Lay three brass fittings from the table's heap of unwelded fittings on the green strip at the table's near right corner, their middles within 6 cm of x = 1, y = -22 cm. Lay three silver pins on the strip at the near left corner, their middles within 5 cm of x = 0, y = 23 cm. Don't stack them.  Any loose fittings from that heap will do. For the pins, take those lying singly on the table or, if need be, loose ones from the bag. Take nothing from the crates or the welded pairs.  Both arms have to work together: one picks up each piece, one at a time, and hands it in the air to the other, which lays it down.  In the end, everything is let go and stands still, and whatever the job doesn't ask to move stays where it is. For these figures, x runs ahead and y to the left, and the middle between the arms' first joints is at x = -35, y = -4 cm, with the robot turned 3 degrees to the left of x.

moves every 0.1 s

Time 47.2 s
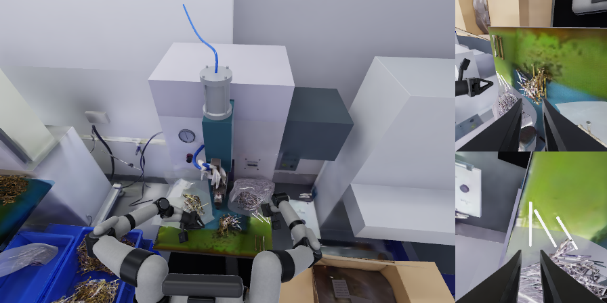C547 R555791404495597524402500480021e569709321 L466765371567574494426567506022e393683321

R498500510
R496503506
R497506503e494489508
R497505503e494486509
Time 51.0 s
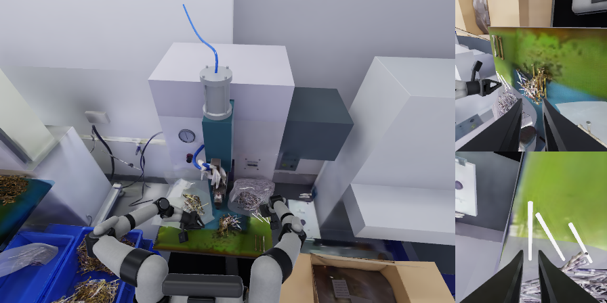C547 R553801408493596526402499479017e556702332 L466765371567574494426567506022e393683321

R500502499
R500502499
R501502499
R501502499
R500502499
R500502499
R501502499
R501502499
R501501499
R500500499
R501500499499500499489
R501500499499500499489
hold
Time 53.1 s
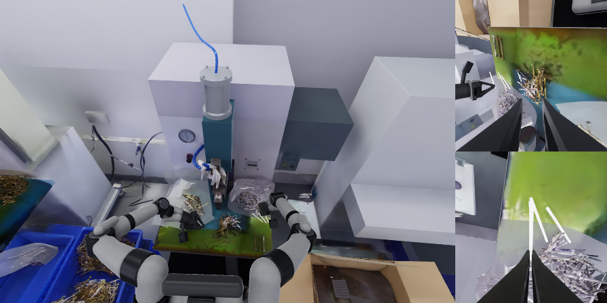C547 R550790406491596526402497480002e564695328 L466765371567574494426567506022e393683321

R490475495500502503500
R481475490498502506500
R476471490499502507500
R473477490500503507500 L501501499
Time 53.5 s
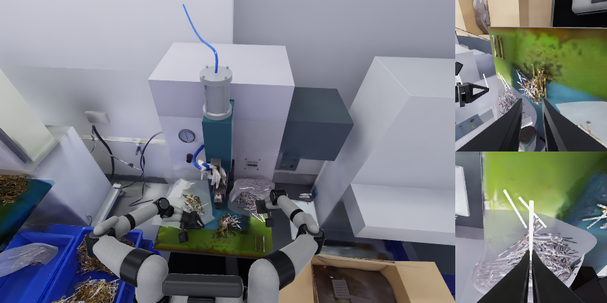C547 R542781402485596525402489483002e568689324 L466765371567574494426567506022e393683321

R469487487499503508500 L502501499
R466494486499503509500 L502502499
R479496492500502506500 L501502500
R480498492500502506500 L502502500
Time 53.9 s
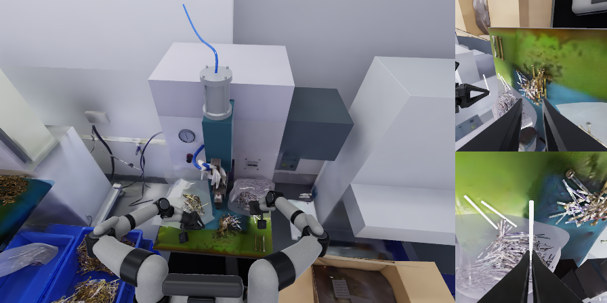C547 R531778399477594526403480487002e571687322 L466766370567574494426567506022e393684321

R473499488500504508500 L502502500
R462499482499503510500 L502503499
R476500488498501507500 L502503499
R479499490499502506500 L503503499
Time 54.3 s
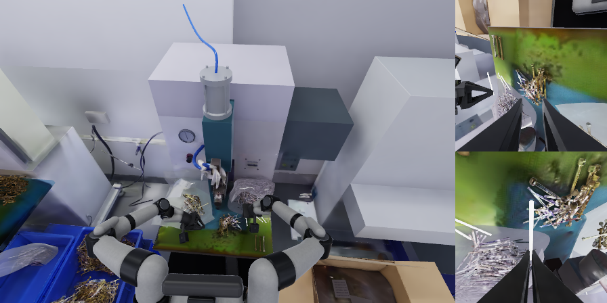C547 R521777394469591526405470490002e572688320 L467766370567574494426567506022e393684321

R472498488499504508500 L503503499
R463498483498503511500 L504503499
R477500488499502507500 L504503499
R478500490499503506500 L505503498
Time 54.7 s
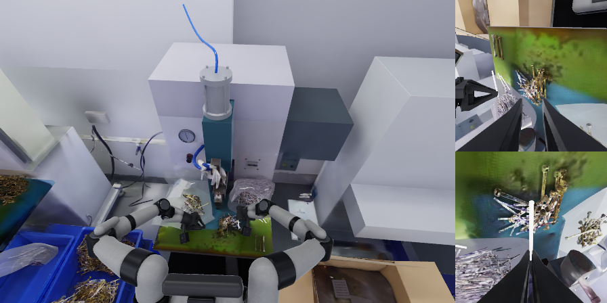C547 R510777391461588527408461494002e573690319 L467767370567574495426567506022e393684321

R472498488499504508500 L504504498
R462498482498503510500e503514495 L505505497
R476500487498502507500e503512496 L504504497
R478499490499503507500 L504503498
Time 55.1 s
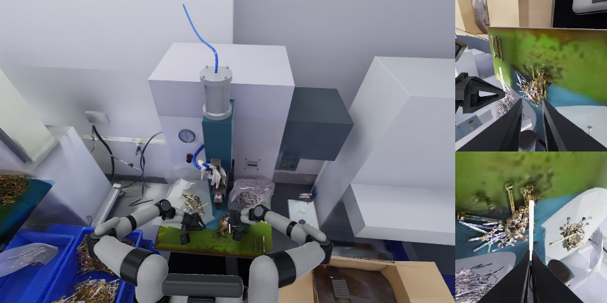C547 R499777386453584527412452498002e574694318 L468767370567574495426567506022e393685321

R473495492500504508500 L504503499
R462495484499503510500 L504504498
R474500486498502507500 L503503498
R478500488498502506500 L503503498
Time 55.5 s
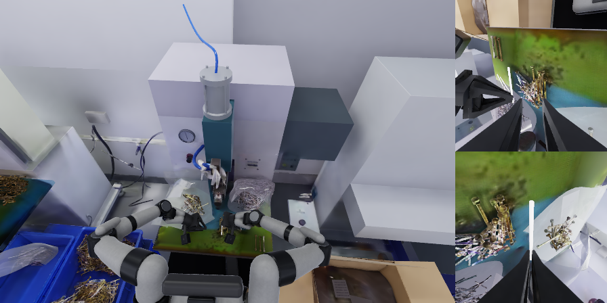C547 R489776382447579530417444502002e574697317 L468768370567574495426567506022e393685321

R476497492499503507500 L503503499
R474497487498502507500 L503503499
R477498487498501506500 L503503499
R482498491499501505500 L502502499
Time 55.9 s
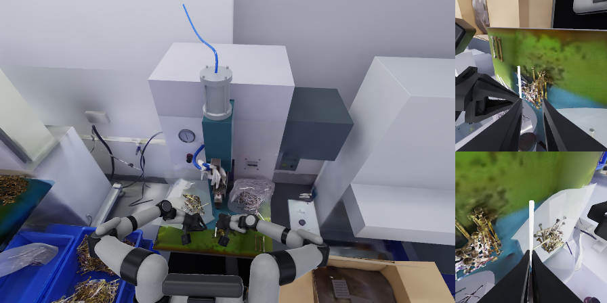C547 R481775380442576531421438504002e573700317 L469768370567574495426567506022e393686321

R488498495499501504500 L502502499
R489498494499500503500 L502503499
R489497495500501504500 L502503498
R487497494499501504500 L502502499
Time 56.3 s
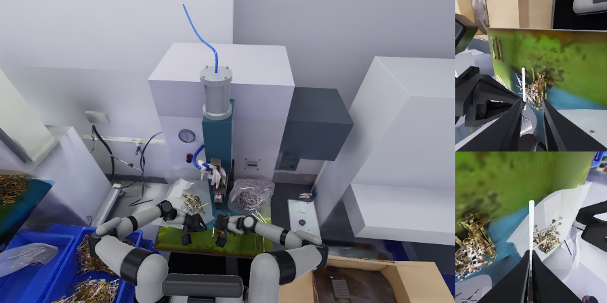C547 R479775379441574532423436506002e573701317 L469769369567574494426567506022e394686321

R489499494499500503500
R490497495500500503500
R490497496500500503500 L500501500
R490497495499500503500
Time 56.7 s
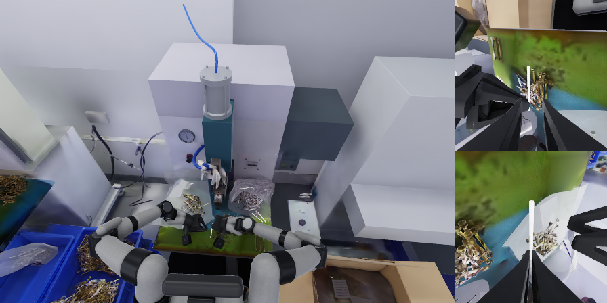C547 R476775378439573532424435506002e572702317 L470769369567574494426567506022e394686322

R491497496499500503500 L500501499
R493497497 L501500500
R494498497
R496498498
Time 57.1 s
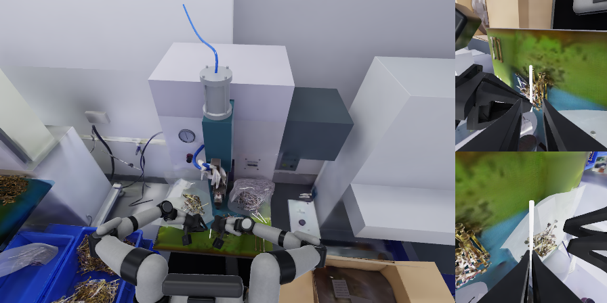C547 R475775377439573531425434506002e572703317 L470769369567574494426567506022e394686322

R496498498
R496498498
R496498498
R496498498
R497498498
R499499499
hold
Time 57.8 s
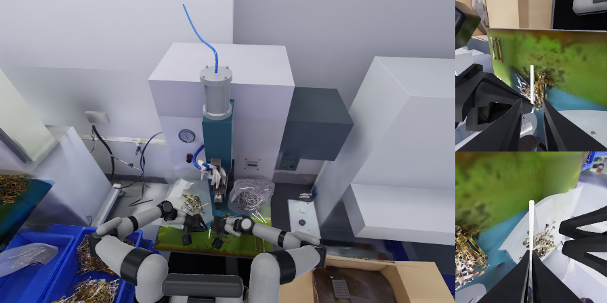C547 R474775377438572531426433506002e572703317 L470769369567574494426567506022e394686322

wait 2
L505505499
L510510498501499500500
L511512497
L509510496
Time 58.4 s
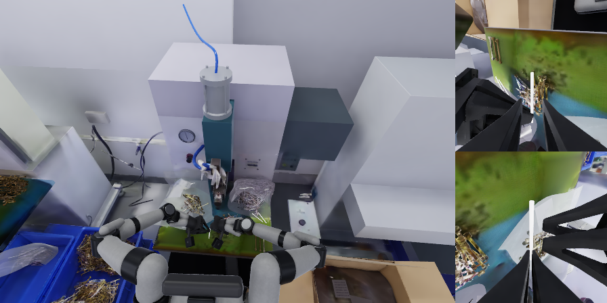C547 R474775377438572531426433506002e572703317 L473773368567574495426567506022e395689322

L508508499
L507509500
L504506500500500501484
L500503500500500501484
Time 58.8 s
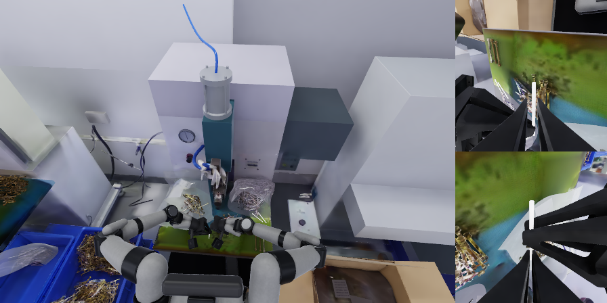C547 R474775377438572531426433506002e572703317 L476775368567574495426567506007e396691323

L499500501500500500495
hold
L500499502
L499499502
R499500500500500500514
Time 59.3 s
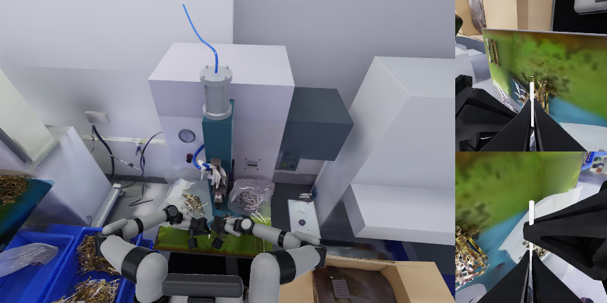C547 R474775377438572531426433506005e572703317 L475776368567574495426567506003e396691323

R499499500500500500514
R500500500500500500508
hold
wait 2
R510492497 L487500501500500501500
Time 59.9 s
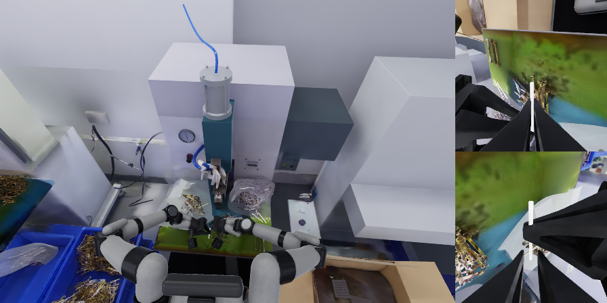C547 R474774376437572531426433506016e572702317 L475776368567574495426567506003e395690323

R518483494500500499500 L474500502500500502500
R528487500501496493500 L463502503501499509500
R532494509502492489500 L459503503501499514500
R529498511502492489500 L467501502501500513500
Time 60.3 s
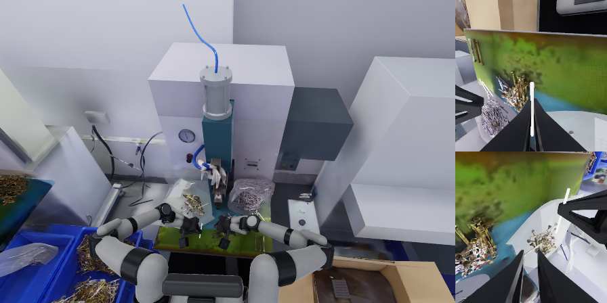C547 R482771374440576526422438501016e575695315 L462776369558581496419558506003e393686321

R531500515503493488500 L468501501501500513500
R532502516503491487500 L463503499501500516500
R528502516503492488500 L468502501501500514500
R526500516503492489500 L469501502501500514500
